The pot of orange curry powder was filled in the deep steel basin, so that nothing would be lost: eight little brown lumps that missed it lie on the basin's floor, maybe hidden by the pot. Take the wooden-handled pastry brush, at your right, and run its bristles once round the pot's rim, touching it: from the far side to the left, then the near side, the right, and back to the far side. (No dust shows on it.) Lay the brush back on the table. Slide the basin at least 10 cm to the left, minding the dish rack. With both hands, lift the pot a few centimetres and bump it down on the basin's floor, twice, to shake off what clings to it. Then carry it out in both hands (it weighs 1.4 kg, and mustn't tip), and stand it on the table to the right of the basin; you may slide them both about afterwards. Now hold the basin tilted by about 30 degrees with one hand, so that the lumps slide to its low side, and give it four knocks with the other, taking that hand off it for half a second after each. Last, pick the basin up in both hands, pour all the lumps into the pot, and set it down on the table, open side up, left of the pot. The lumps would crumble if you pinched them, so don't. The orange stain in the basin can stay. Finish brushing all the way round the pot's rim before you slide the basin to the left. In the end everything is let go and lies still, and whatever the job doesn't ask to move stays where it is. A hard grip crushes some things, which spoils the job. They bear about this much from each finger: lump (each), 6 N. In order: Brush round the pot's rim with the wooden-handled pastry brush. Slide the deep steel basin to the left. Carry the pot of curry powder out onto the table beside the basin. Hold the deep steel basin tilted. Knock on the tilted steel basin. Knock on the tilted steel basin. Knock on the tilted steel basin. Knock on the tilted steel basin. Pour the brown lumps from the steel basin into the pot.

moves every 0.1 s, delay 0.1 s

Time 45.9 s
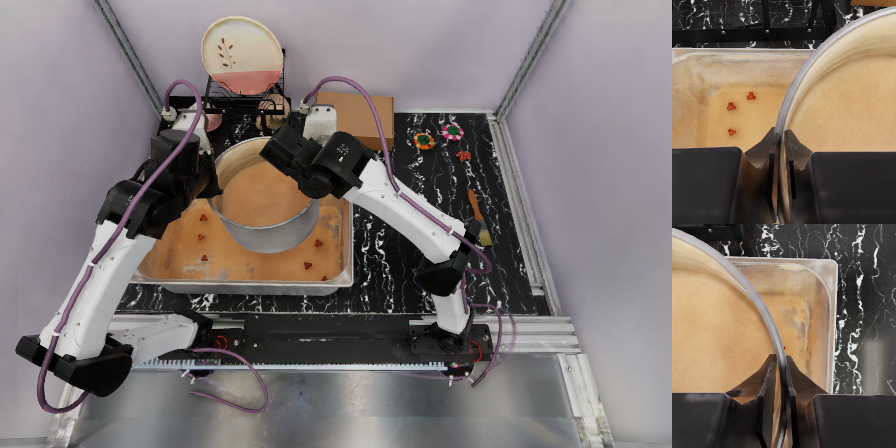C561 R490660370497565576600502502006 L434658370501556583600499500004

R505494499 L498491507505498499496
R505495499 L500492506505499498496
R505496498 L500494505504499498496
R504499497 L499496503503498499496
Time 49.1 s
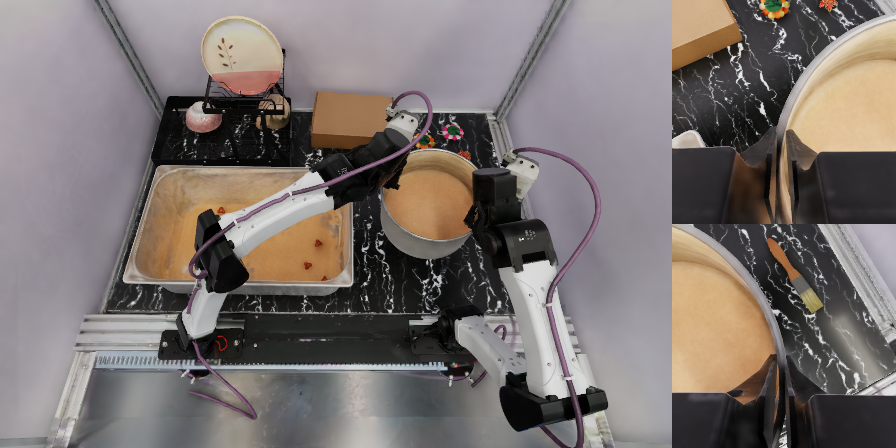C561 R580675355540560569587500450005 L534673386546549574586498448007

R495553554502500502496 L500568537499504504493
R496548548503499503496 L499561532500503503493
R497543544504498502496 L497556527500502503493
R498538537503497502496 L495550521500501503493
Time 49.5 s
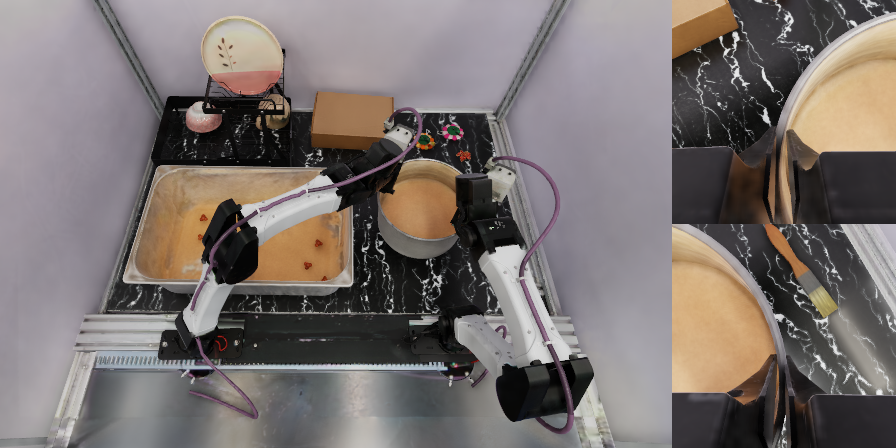C561 R581693363541563566585498448005 L535693395546552572585498447007

R499534532503497501496 L494546518500500504493
R499528527503498501496 L492539513500499504493
R498524522503498501496 L490533510500499504493
R497521519502498501496 L488530507500499504493
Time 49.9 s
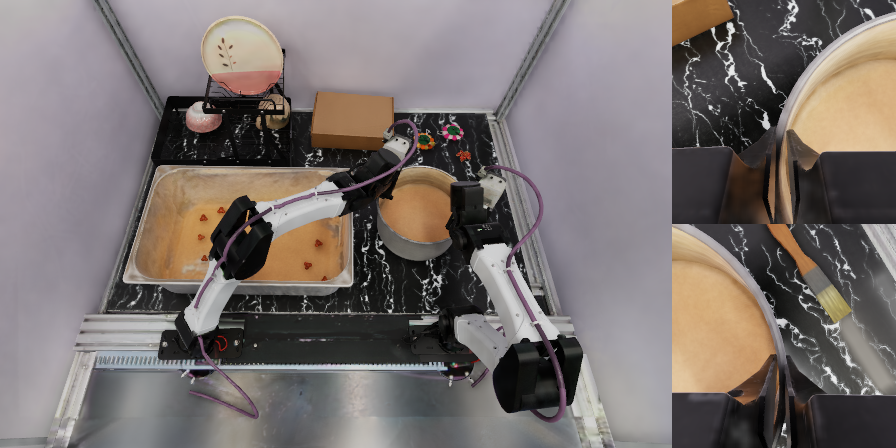C561 R582705366542564565585498447005 L536704399546552572585498447008

R497520518502498501496 L487527506500499504493
R497518516 L487524506500499504493
R497519514 L486525504499499504493
R497516512 L485523502497499504493
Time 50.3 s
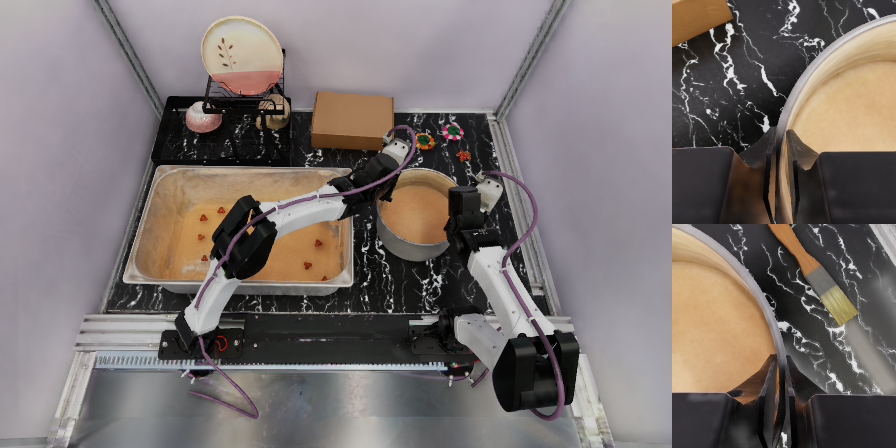C561 R582708367542562566585499447006 L536707400547549573584499446007

R496512511499497501496 L485519501496499504493
R495511510498497501523 L484519500495498505521
R495511510498497501523 L484520500495499505521
R495511510498497501520 L484520500495499505519
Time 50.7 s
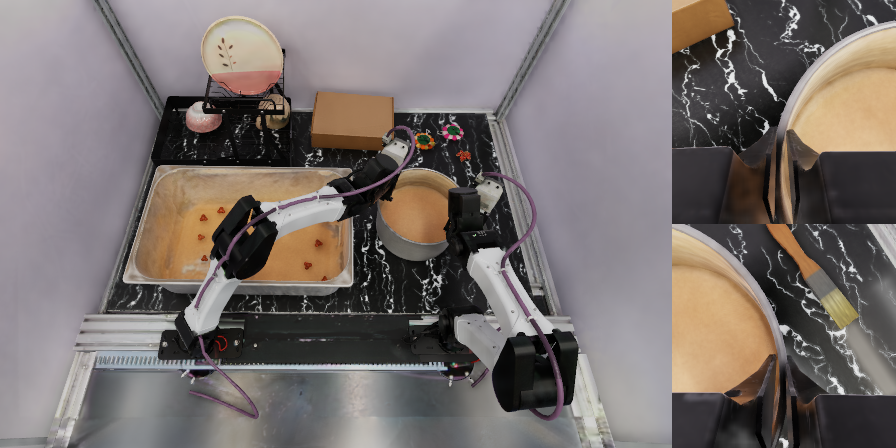C561 R582709367543561567585499447016 L536705402547545576585499448016

R494513509497497502500 L487529491491503508500
R494514509497498503500 L487533488489505509500
R494515509497498503500 L486535487489505510500
R494515508496498503500 L487535487488505510500
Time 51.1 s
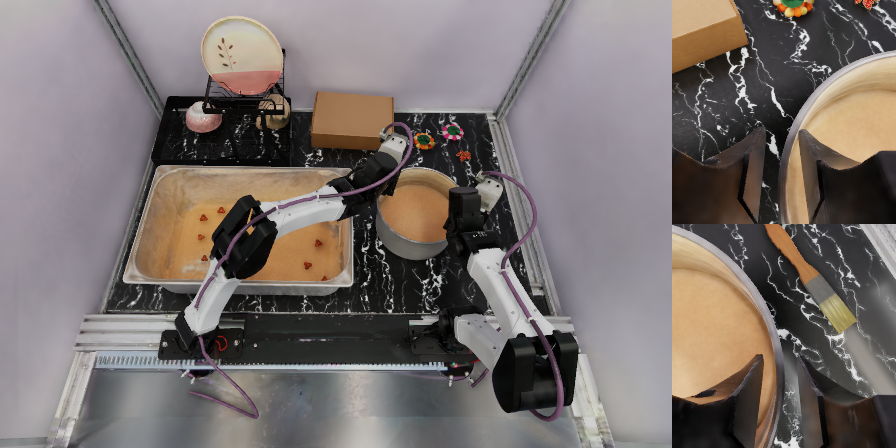C561 R583708368543559568585499447027 L536703404545541579587498451027

R494504501495498503500 L483519484487505511500
R496491494494498503500 L480502481486505513500
R496476490492498502500 L476480479486504514500
R497465489490499501500 L474458478486504513500
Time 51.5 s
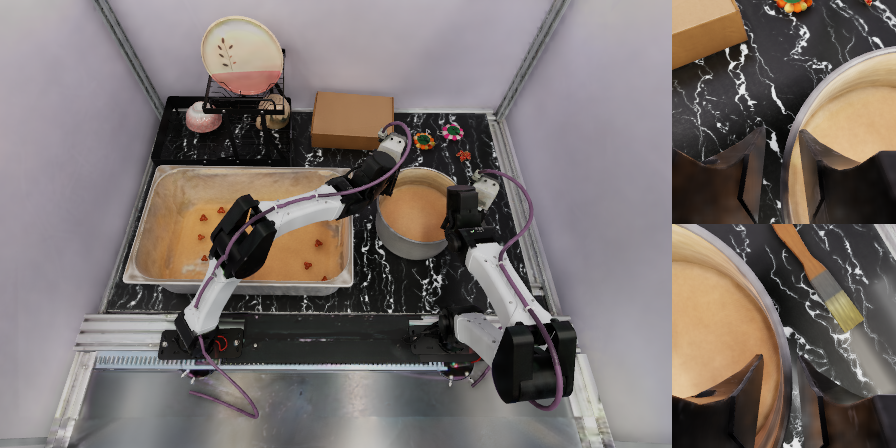C561 R582709369541563566586498449027 L535703403545544578587498451027

R493458491490498503500 L469449478488502510526
R490459490488498504500 L464448476489501508526
R479470489486495507485 L453468465487501507519
R469479489485492509485 L449490454485503506500
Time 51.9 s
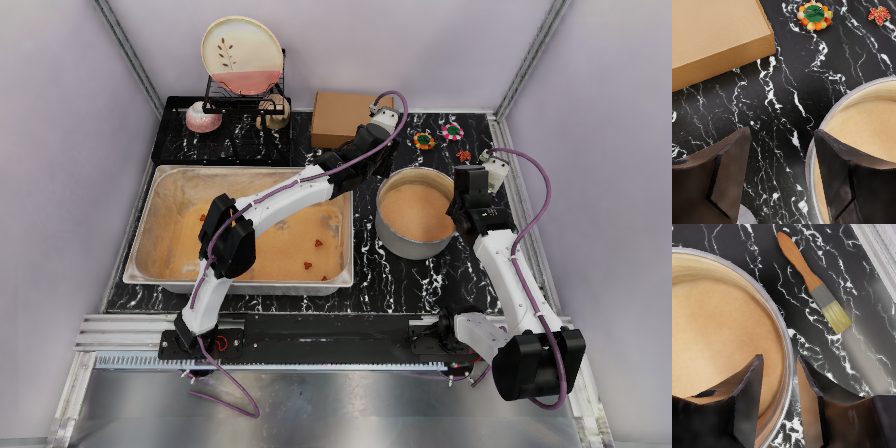C561 R580694370539564566587498451026 L526684406539545580590499456052

R458493486483490512489 L439514443481503508500
R451501485482488514500 L429529439478503509500
R448504485481487515500 L425533438476503510500
R447505485480487515500 L424535437475503510500
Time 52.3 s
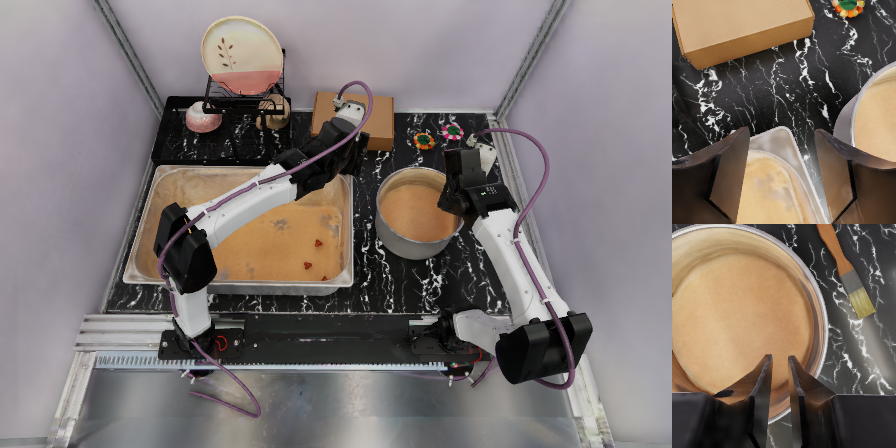C561 R568689371525574563593501462013 L504678399533550580593499463053

R447503486480487515500 L425535435474504509500
R447503485480487514500 L426537433473505509500
R447503484480487514500 L427538431473505509500
R448502483480486514500 L428539430472506509500
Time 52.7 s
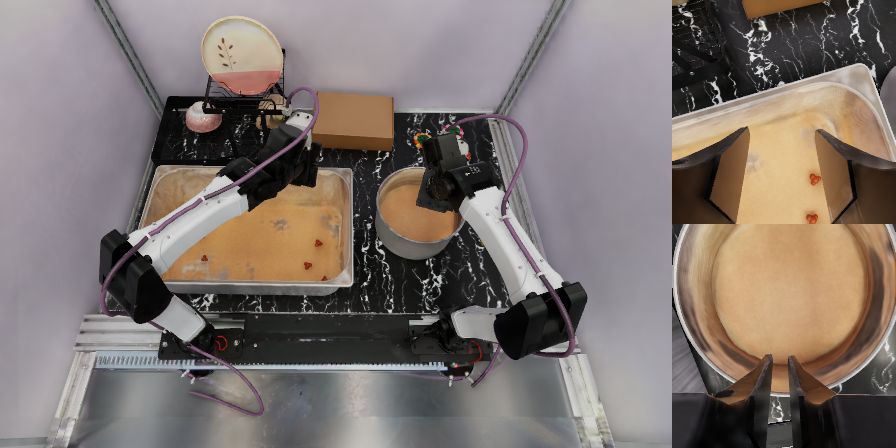C561 R552689370506585553597508477013 L477678390524558578596499471053

R448501484480486514500 L430540430472507509500
R448501484480486513500 L431540430471508508500
R449500483480486513500 L434539430470509507500
R449500482480486513500 L437539430470511506500
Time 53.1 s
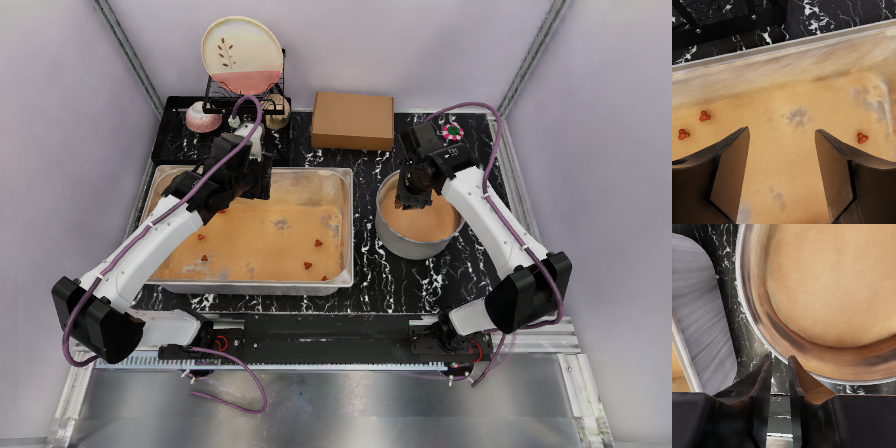C561 R537690369488591540598517490013 L450680380514565575598501480053

R454499483481487512500 L442534432471512505500
R457498485482488510500 L445531434472513503500
R470497489487492507500 L448531440472514501500
R481497491492495504500 L449533446471514498500
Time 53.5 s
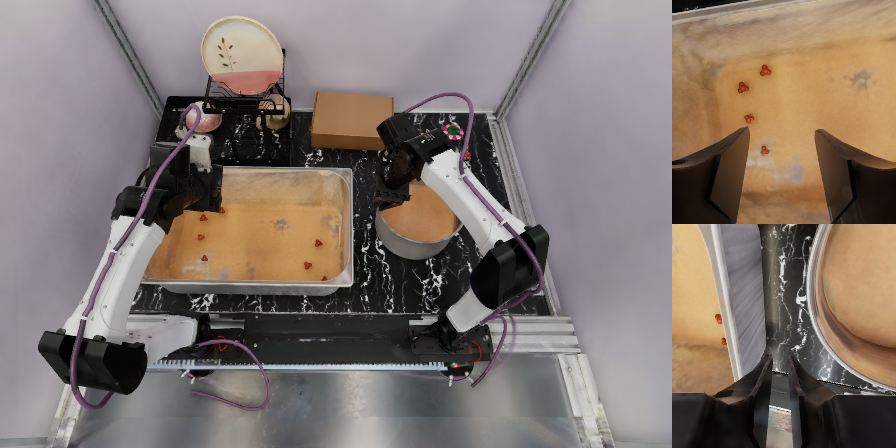C561 R523691369475593526597526500013 L422680370503572570599508488053

R493497490494498502500 L452533449471513496500
R498496491495499501500 L454529452474513493500
R499496491495499500500 L459521456478511491500
R499496491495499500500 L462514460483508489500
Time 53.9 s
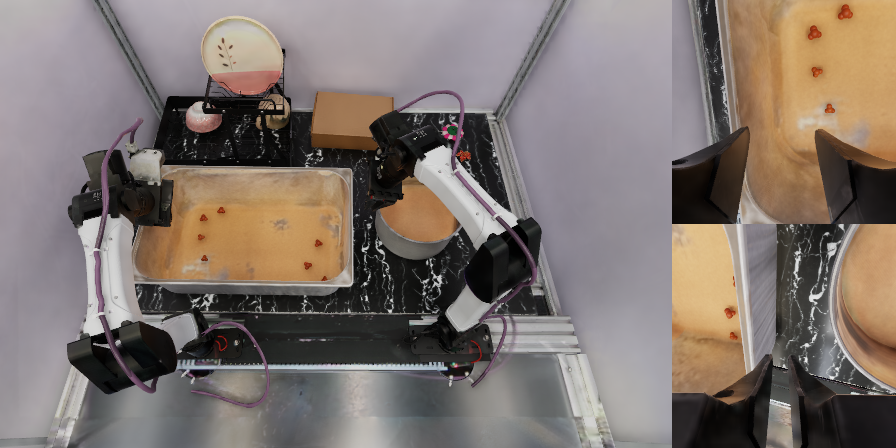C561 R520691369472593523596528502013 L393686360490582556599515496053

R499496491495499500500 L478512467487505488500
R499497491495499500500 L493511473491501486500
R499499492495500500500 L515512484493505484500
R500500494496500500500 L528510491495507483500
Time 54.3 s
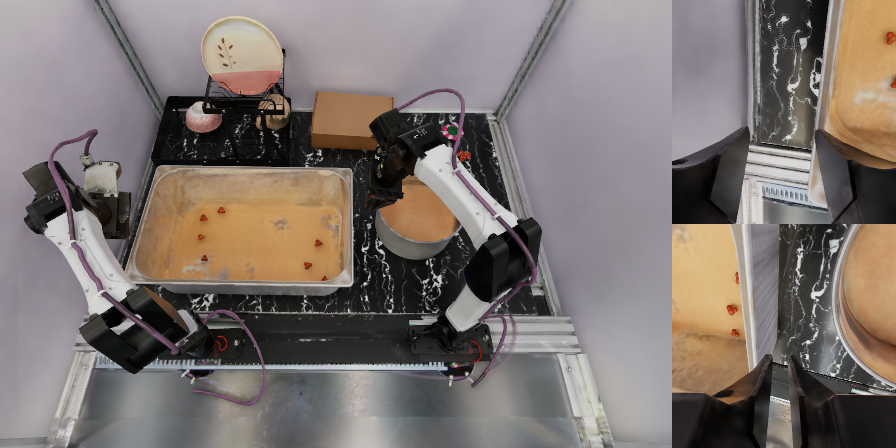C561 R519690368472593522596529502013 L373686351480585548598520505053

R500501496 L535510497495510482500
L537511498495510481500
L537511498495510481500
L537512498495510481500
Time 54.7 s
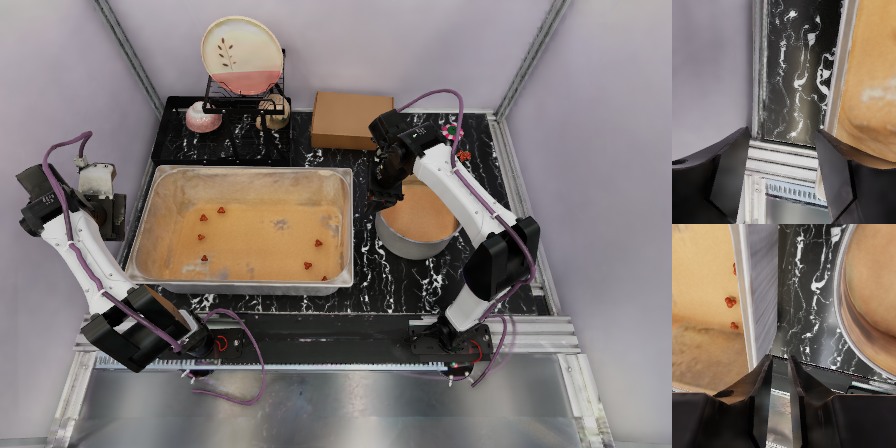C561 R520690367472594518596528502013 L371686350480585548598520506053

L536512497496509482500
L533510495496507484500
L529506495497506487500
L524505495498504490500
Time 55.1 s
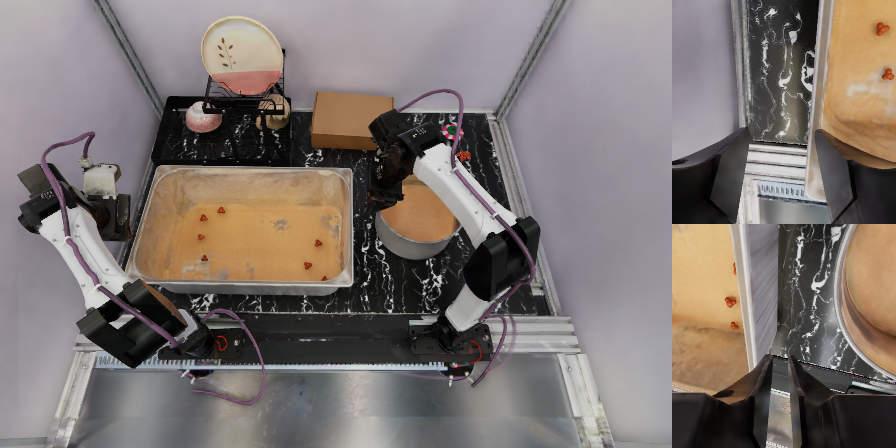C561 R520690367472594518596528502013 L375688350489588547599512501053

L517504495498503492500
L511503495498501495500
L506502495498500497500
L502501497
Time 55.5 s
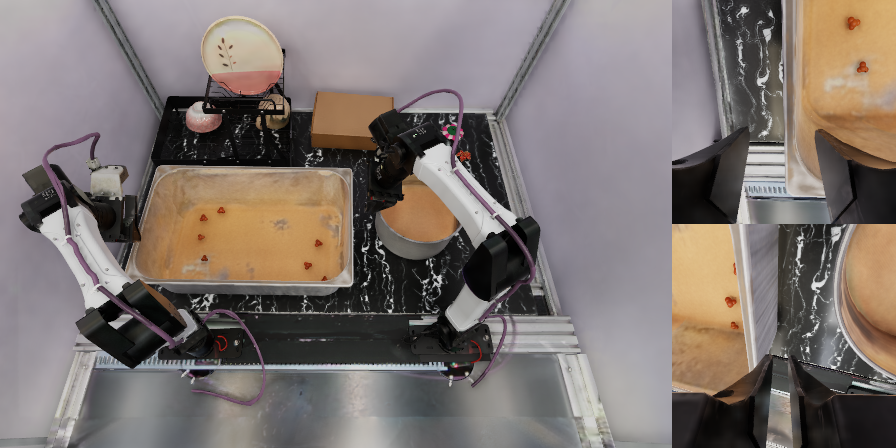C561 R520690367472594518596528502013 L380688350497589546600505497053

hold
L498500500
L498500501
L498500501
L497500500
L497500500
L498500501
L498500501
L498500500
L498500500
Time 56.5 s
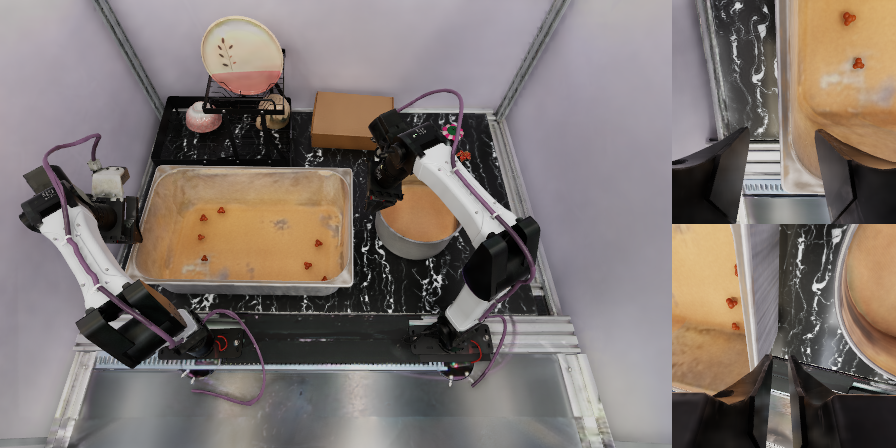C561 R519690367471594519596529502013 L381689349498589545600503497053

L498500501
L497504502502499503500
L496508504505499505500
L496520505505499505500
L498530505504500504500
L497538505502500502500
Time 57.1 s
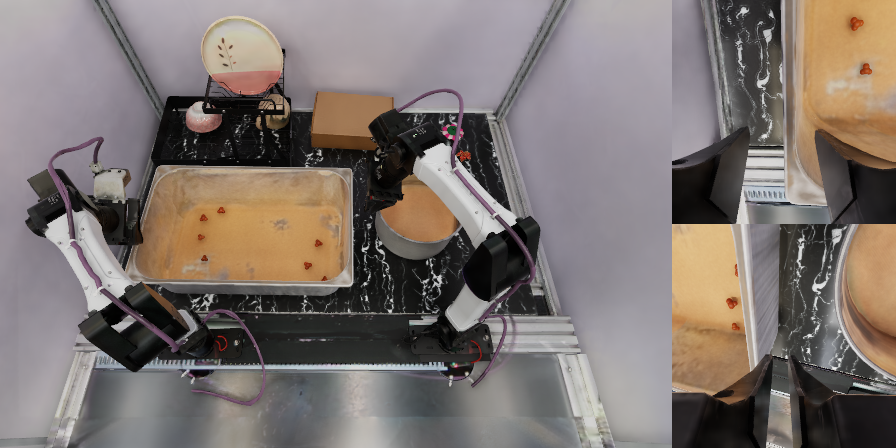C561 R519690367471594519596529502013 L380693350495588547600507497053

L495543505
L496543502500500500500
L497541500499500499500
L499531499499500499500
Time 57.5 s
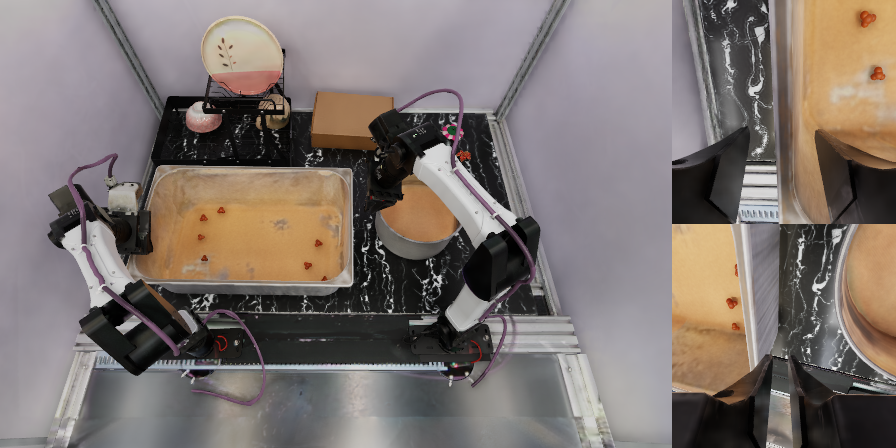C561 R519690367471594519596529502013 L380705350496589546600506497053

L500524497498500498500
L501513497
L500505497
L501504497499499499460
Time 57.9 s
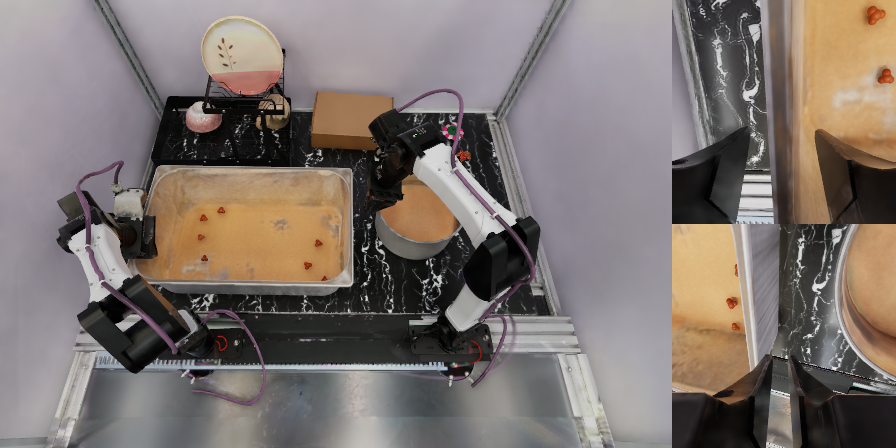C561 R519690367471594519596529502013 L380710350497589546600505497053

L501504497499499499460
L501504497499500499460
L497504497499500501480
L497504496499500502480
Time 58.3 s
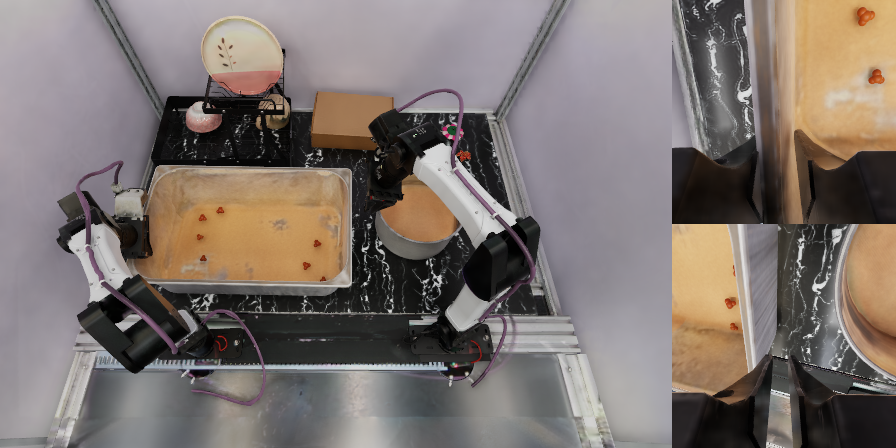C561 R519690367471594519596529502013 L381710350499589546600503497020

L496504496499500502481
L496497497499499504490
L495490497499499506490
L493472497499498510490
L491453497499497515490
L487430497499496521490
L482412500501496528482
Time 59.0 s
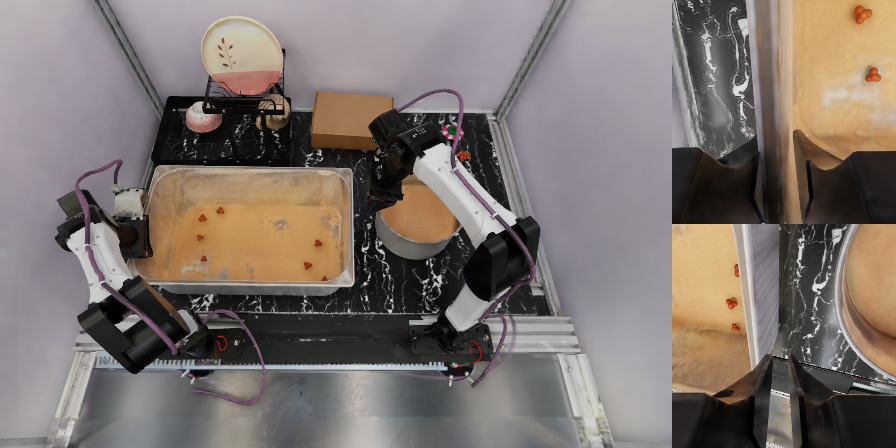C561 R519690367471594519596529502013 L383707349499590544600502498018

L479427499502496526483
L475426496502495528484
L473424496502494530484
L472433498502494528490
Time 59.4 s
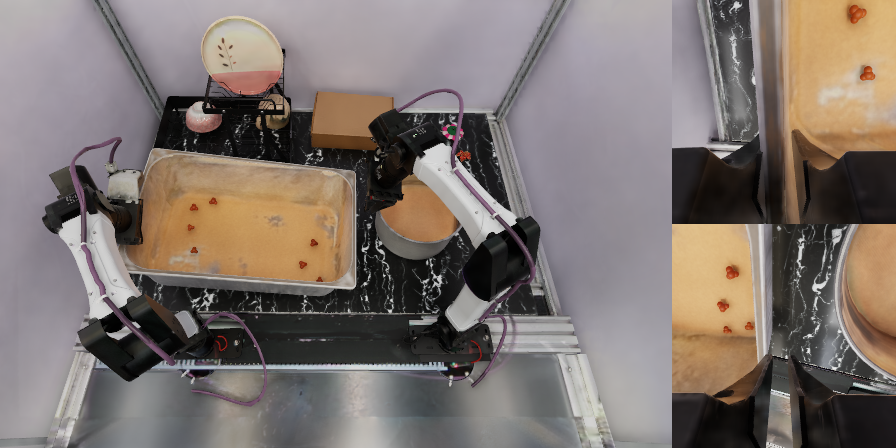C561 R519690367471594519596529502013 L384690350490590543599512497016

L470426498502495531490
L468426499502495532490
L468435500502495530490
L467432498503495532490
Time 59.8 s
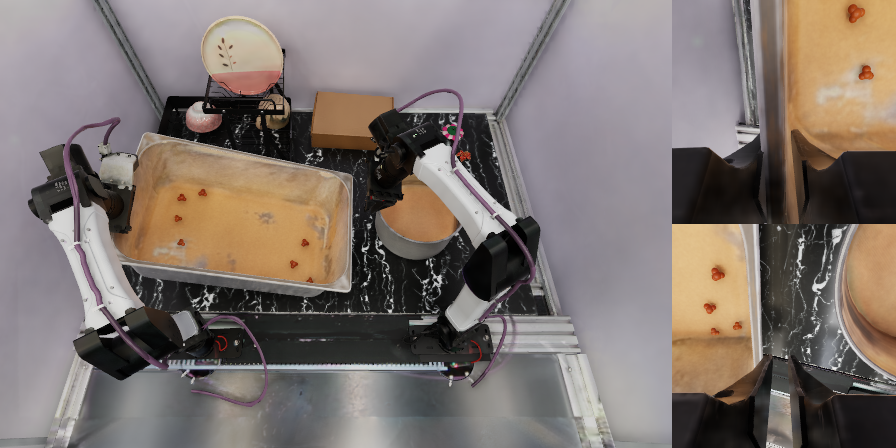C561 R519690367471594519596529502013 L383675350479588544597525496015

L468431496503495532490
L467428497503496533490
L466428497503496534490
L468444495503495529490
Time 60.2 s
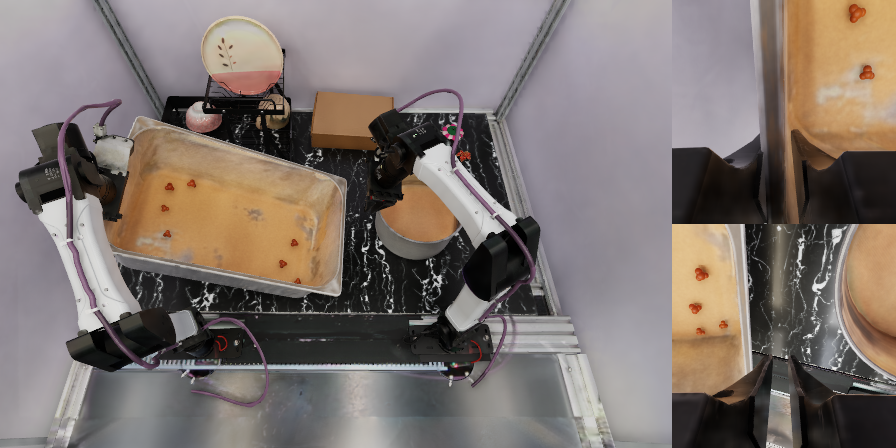C561 R519690367471594519596529502013 L382663351470584545593536494015

L471457495503495525490
L471464495503494523490
L472467496503495522490
L472467496503494522490
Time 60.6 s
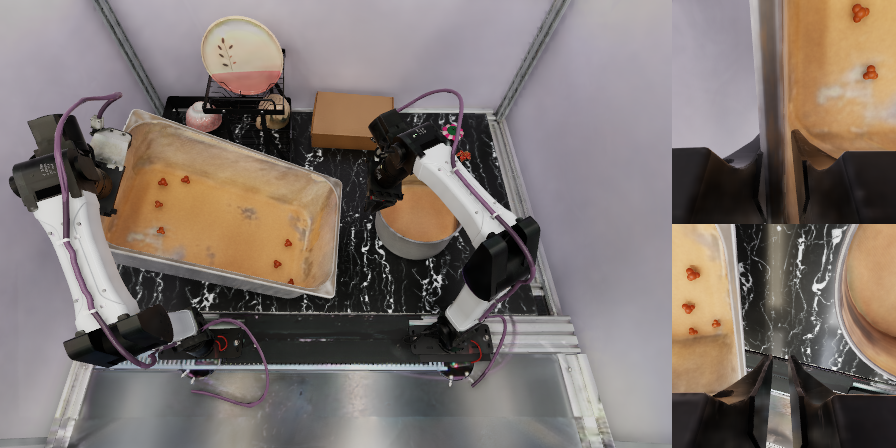C561 R519690367471594519596529502013 L382659351466583545591541494015

L472467496503494522490
L472468496503494521490
L473472496503494520490
L475477497502494517490
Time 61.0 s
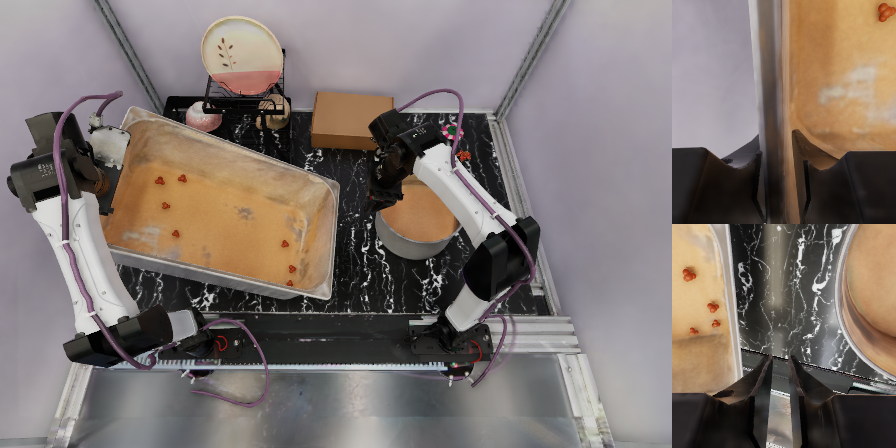C561 R519690367471594519596529502013 L380656350462581546589546493016

L479483498502494514490
L482486497502493511490
L485489497502493509490
L490493496502494506490
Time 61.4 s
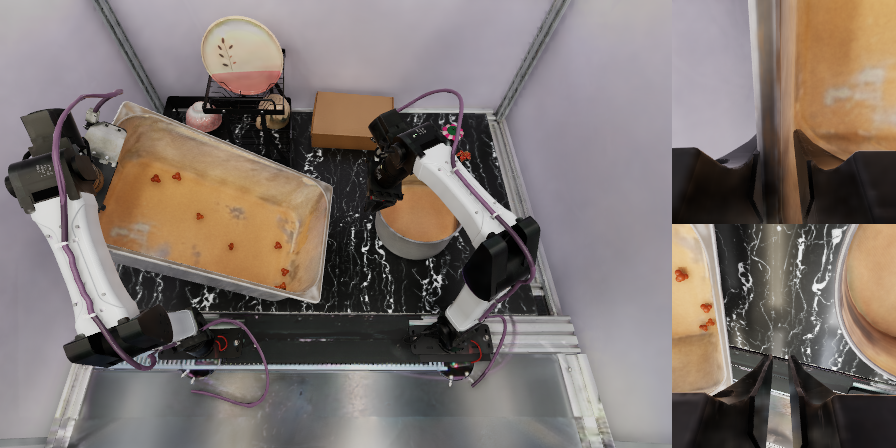C561 R519690367471594519596529502013 L377653351455576546584554494019

L493495495501494504490
L495497496501495502490
L496499497501496501490
L498500498501497500490
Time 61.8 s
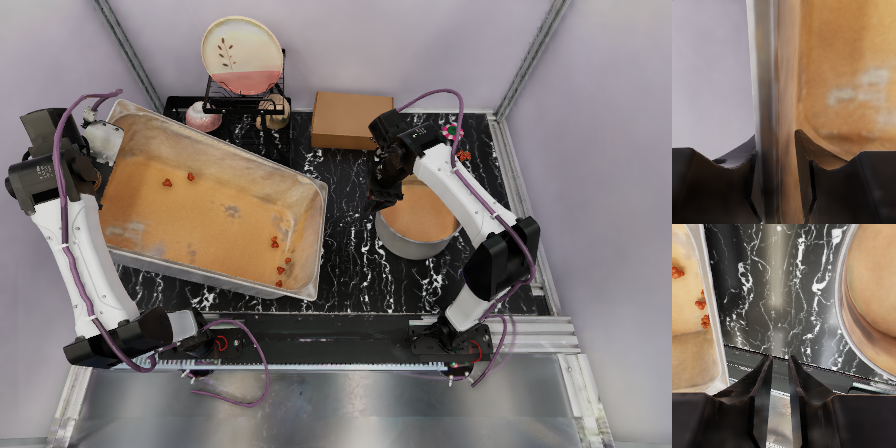C561 R519690367471594519596529502013 L375651350451574546582557496021

L498501498501497500490
L498501498501497500490
L498501498501497500490
L498501499
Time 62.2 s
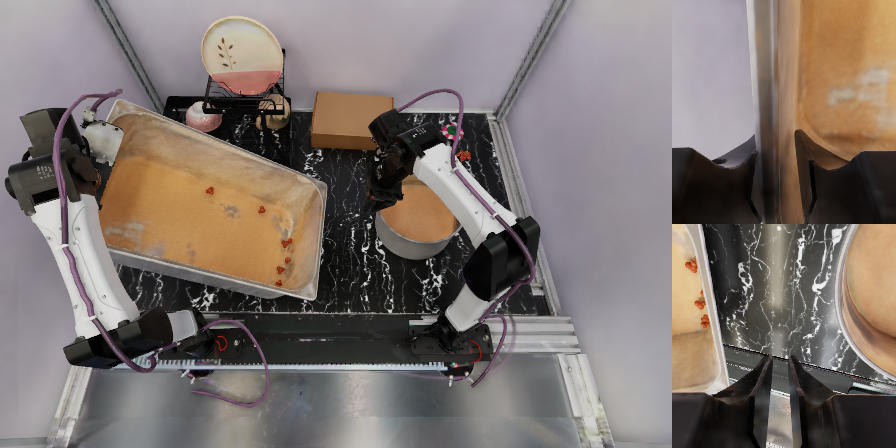C561 R519690367471594519596529502013 L375651350450574546582558496021

hold
L499502500
L500502501
L500502501
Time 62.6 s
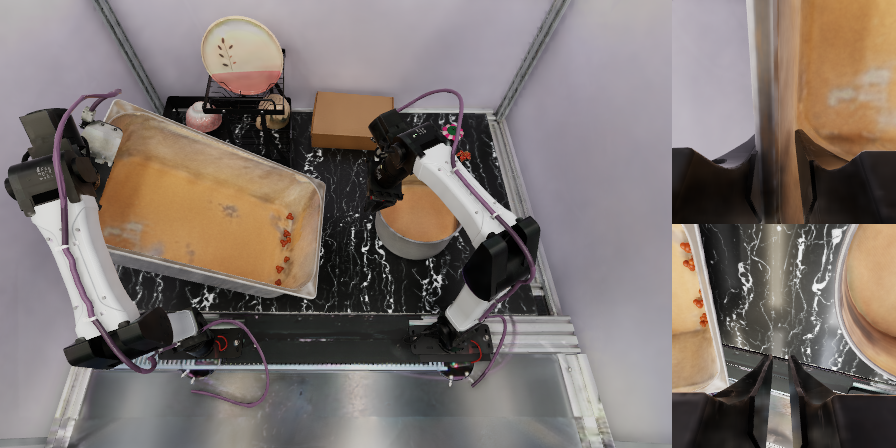C561 R519690367471594519596529502013 L375651350449573546581558497021

L500502501
L500502501
L500502502
L500502502
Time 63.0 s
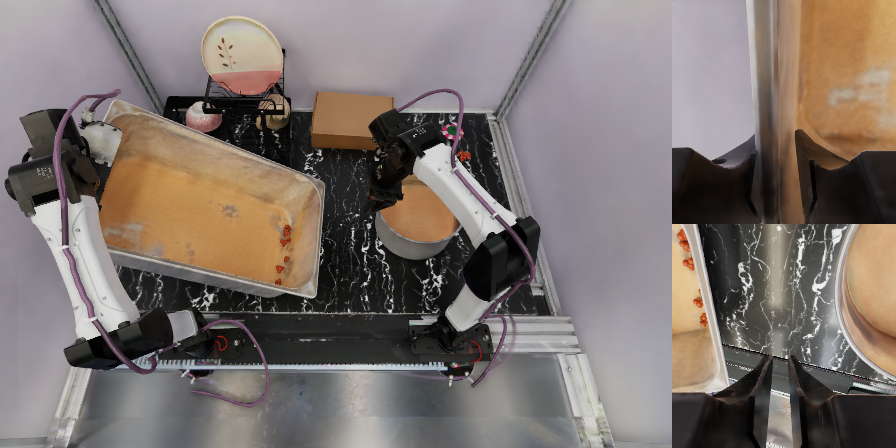C561 R519690367471594519596529502013 L375651349449573545581558498021

L500501502
L500501502
L500501502
L500501502
L501500503
L501500503
L501500503
R494507497500501500488 L501500503
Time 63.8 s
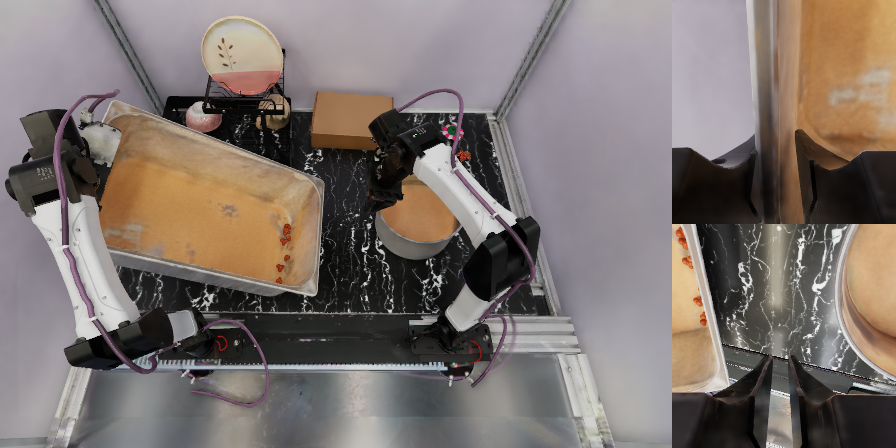C561 R519690367471594519596529502013 L375651349449573545582558499021

R488514494500502500488 L501500503
R479524490500503500494 L501500503
R473534485500504500500 L501500502
R474532487501505500500 L501500502
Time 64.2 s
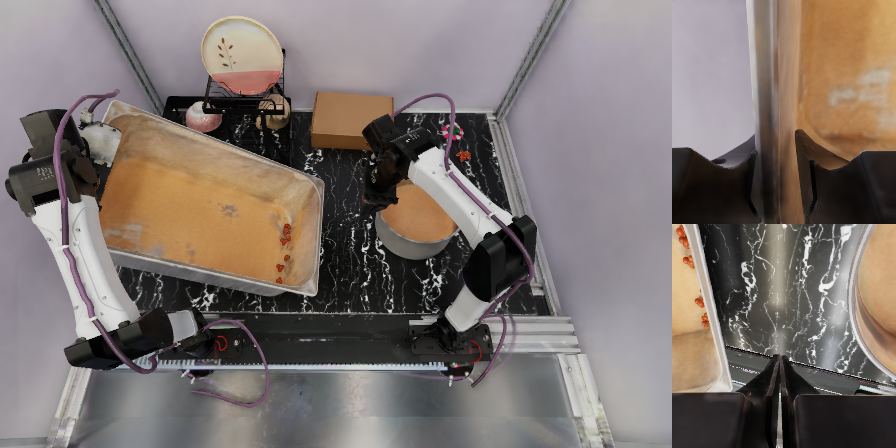C561 R516694365472594518596529501000 L375651349449573545582558499021

R473531490502506501500 L501500502
R472529493503508501500 L501500502
R473529493503508501500 L501500502
R474534493503507501500 L501500502
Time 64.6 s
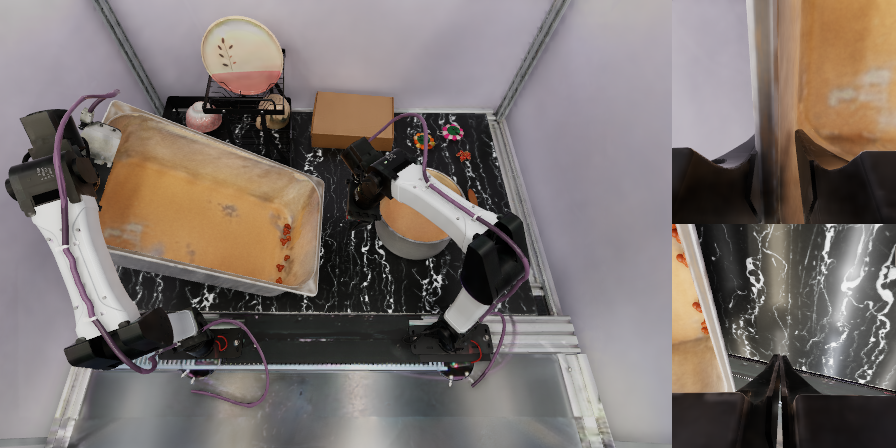C561 R507703360473594518596528498000 L375651349449573545582558499021

R475539496502506501500 L501500502
R482535499501506500500 L501500502
R486532502501505499500 L500500502
R490530503501504499500 L500500502
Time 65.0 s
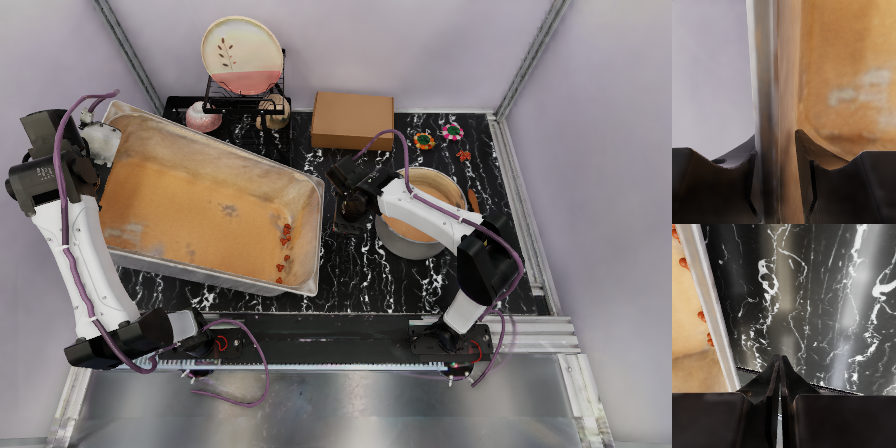C561 R500711358472594520595530495000 L375651349449573545582558499021

R482524502 L500500502
R472520501 L500500502
R464515501 L500500502
R458507504 L501500502
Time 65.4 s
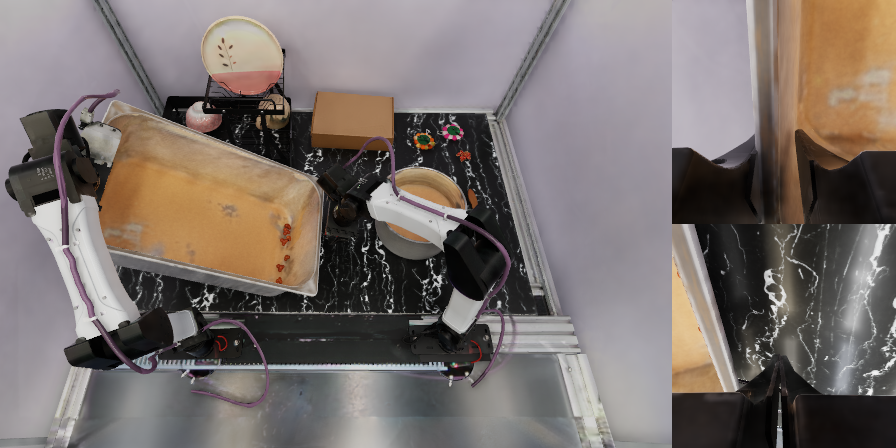C561 R495716358473594521596529494000 L375651349449573545582558499021

R476502505 L500500502
R490500504501502502500 L502501502
R508501499501501504500 L504503501500502497490
R522501498500501504500 L504503501500502497490
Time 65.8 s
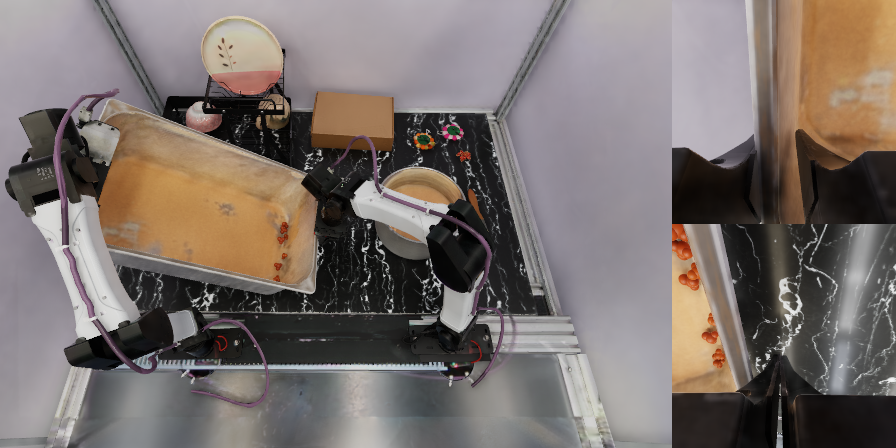C561 R491717359477595522597525493000 L373650349447572545580560500022

R524501498500501503500 L504503501500502497490
R523497499 L504503501499502497490
R517497500502499502500 L504503501500502497490
R510501497501497501500 L504503501500502497490
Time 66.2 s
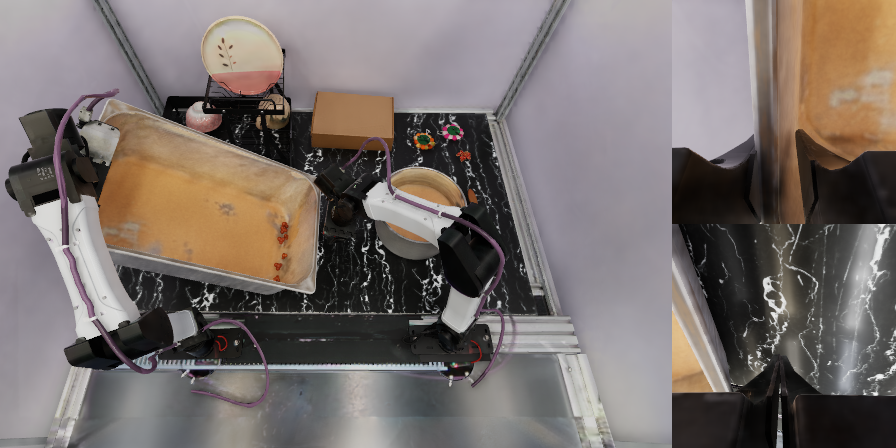C561 R496717359475594522596528490000 L373650350447572545580560500022

R504503496500497500500 L504502500
R488502498 L504502500
R476502499 L503501499
R464502502 L502501499
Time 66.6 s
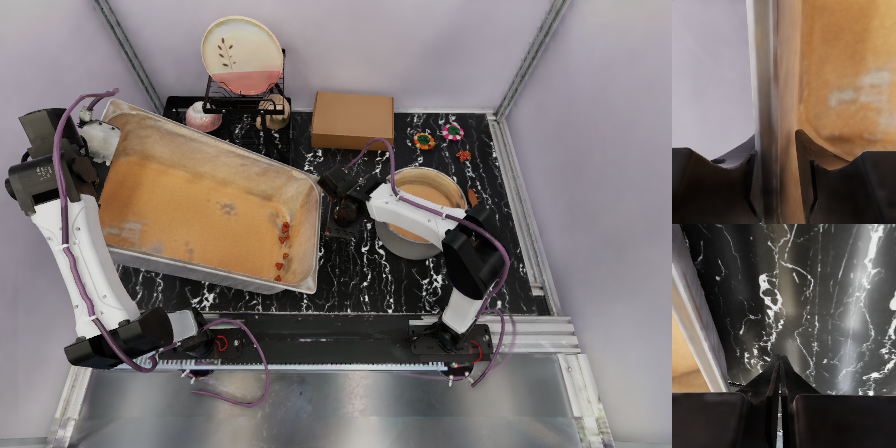C561 R496717359474594522595529491000 L374651350448572546581558499021

R458504501 L502500498
R479506499 L501500497
R490504498 L502500498
R504502497501500505500 L503501498
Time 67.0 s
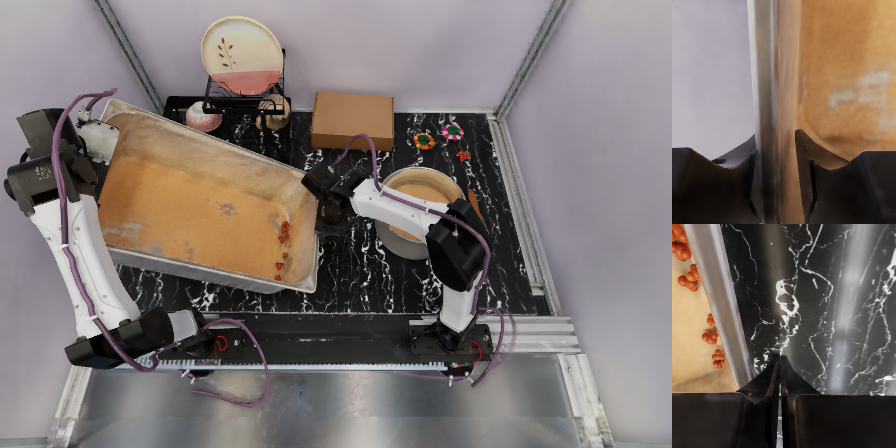C561 R491717360479595521597523493000 L374651350449573546581558499021

R518502496501500506500 L503501498
R521501496501500506500 L503501498
R522497498501500504500 L502500498
R517495502502499503500 L502500498
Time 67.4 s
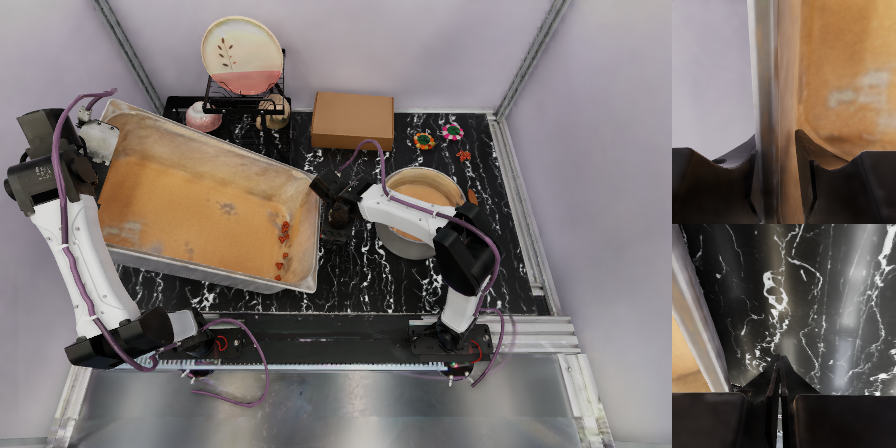C561 R495718358476595521596526491000 L374651350449573546582558499021

R508499499501498502500 L501500498
R503503497 L501500498
R488503498 L501500498
R475503499 L501499498
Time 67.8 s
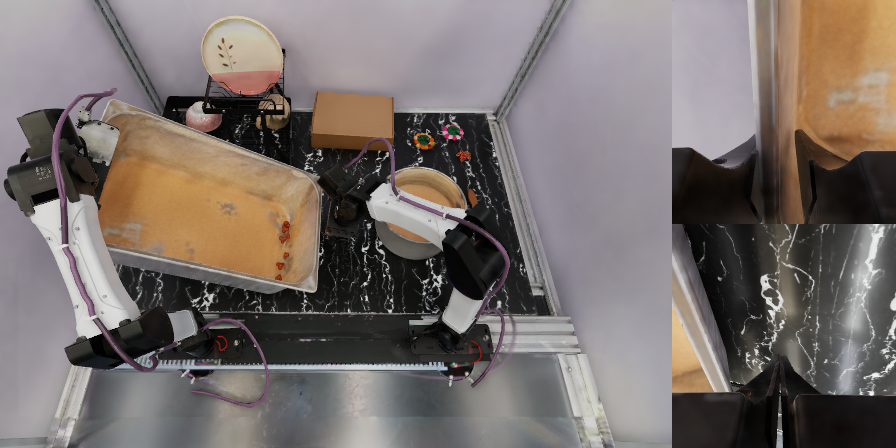C561 R497717359474594522595529491000 L374651350449573546582557500021

R463503501 L500499498
R455504501 L500499498
R477506499 L499499498
R488504498
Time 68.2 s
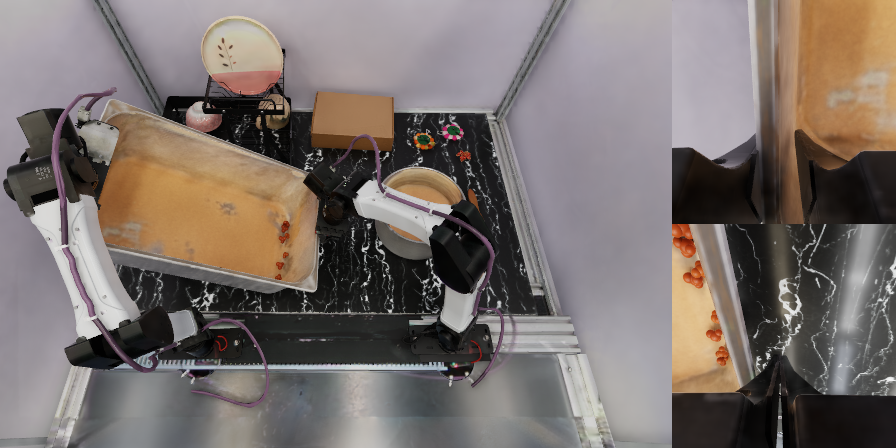C561 R491717360477595522597525493000 L374650350449573546582558500021

R503502497501500506500 L501502500
R518502495501500506500 L501503500
R522500495501500506500 L501502500
R523496499501500504500 L501502500
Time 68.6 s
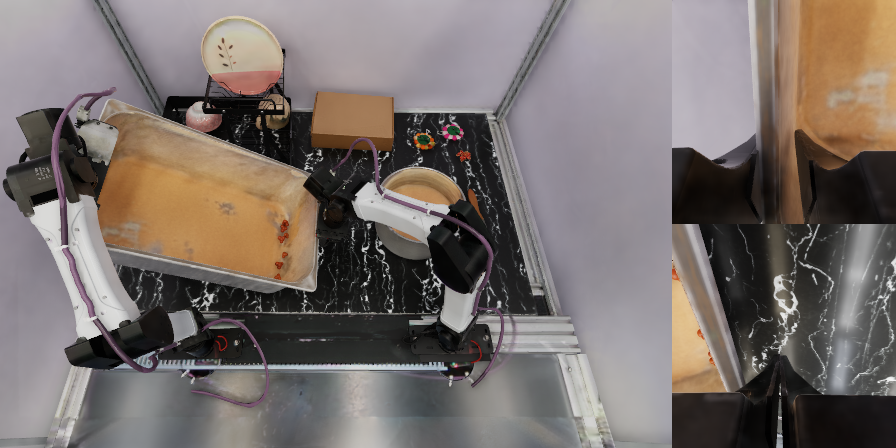C561 R493719358477595520596525492000 L374650350448572546582558500021

R517495502502499503500 L501502500
R508500499501497502500 L501502500
R503504496500497500500 L501502500
R487504497 L500502500
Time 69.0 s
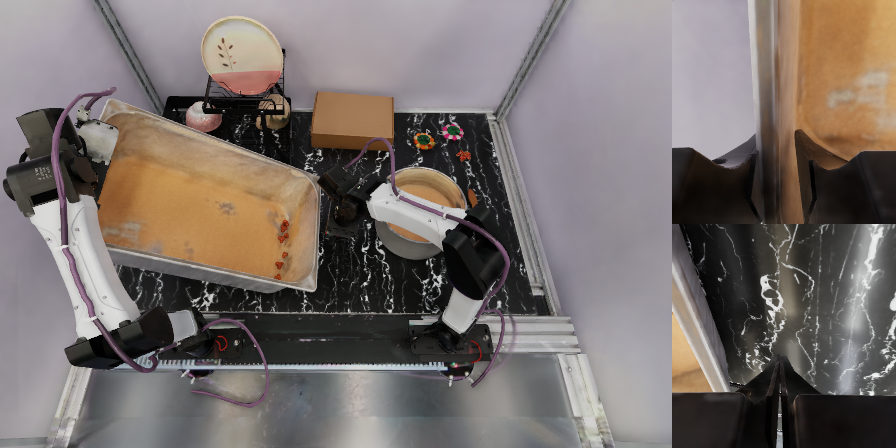C561 R497717359474594522595529491000 L374650350449573546582558500021

R474503499 L500502500
R461503501 L500502499
R454504501 L500502499
R478506499 L500502499
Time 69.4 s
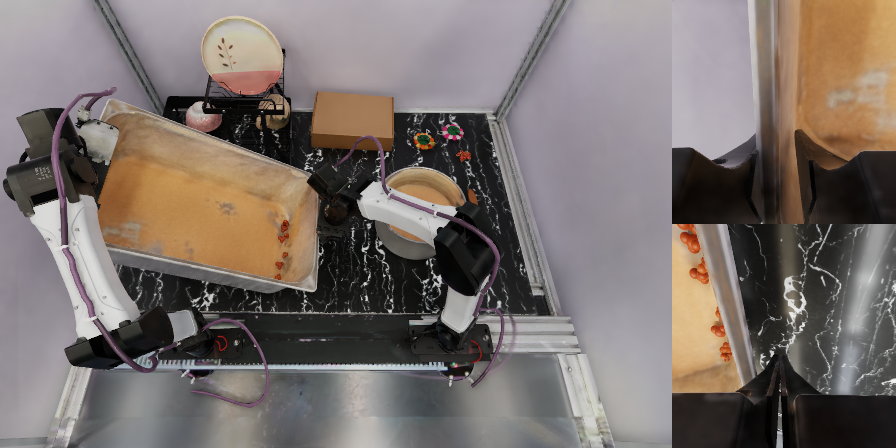C561 R491716360474594522596528494000 L374650350449572546582558500021

R489504499 L500502499
R503502498501500507500 L501503499
R517502497501500507500 L501503499
R522500497501500507500 L500503499
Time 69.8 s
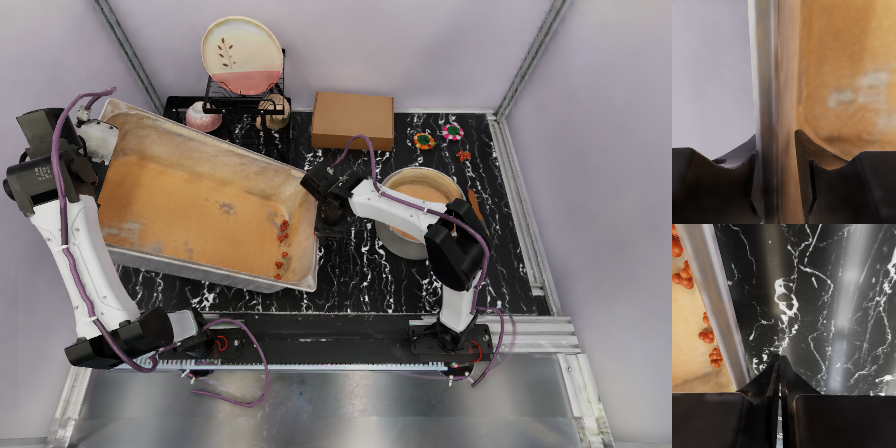C561 R491718359478595521597523493000 L374650350449572546582558500021

R519490502502500505500 L500502499
R511484506502499503500 L499501498
R506475507501497502500 L498500498
R506466508500497502500 L498500498
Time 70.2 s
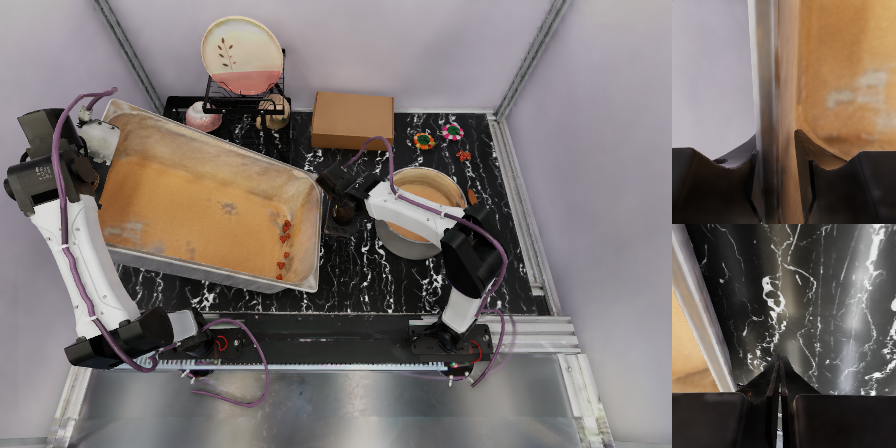C561 R496716359475594522596528491000 L375651350450573546582557499020

R502461513498496505540 L498500498
R502466515495496508540 L498500498
R498482512491494510540 L498500498
R494497508488492511523 L498500498
